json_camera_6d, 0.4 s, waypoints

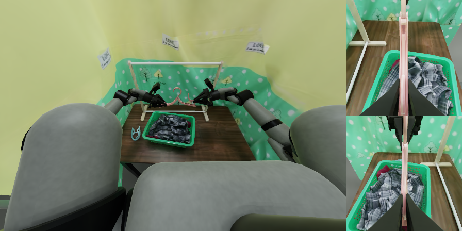R 130 -88 582, -94 24 25, 0 -72 70, 4. L -50 -69 604, 89 32 31, -1 71 -70, 10. Base. Camera 677, 0 -69 -72
{"right": {"position": [0.130, -0.088, 0.582], "rotation": [-0.344, -0.654, -0.674, 0.004, -0.719, 0.695], "gripper": 0.004}, "left": {"position": [-0.050, -0.069, 0.604], "rotation": [0.450, -0.622, -0.641, -0.013, 0.713, -0.701], "gripper": 0.010}, "base": [0.000, 0.000, 0.000]}

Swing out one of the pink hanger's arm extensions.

{"right": {"position": [0.130, -0.083, 0.585], "rotation": [-0.316, -0.671, -0.671, 0.009, -0.709, 0.705], "gripper": 0.018}, "left": {"position": [-0.049, -0.068, 0.604], "rotation": [0.451, -0.623, -0.640, -0.015, 0.711, -0.703], "gripper": 0.000}, "base": [0.000, 0.000, -0.001]}
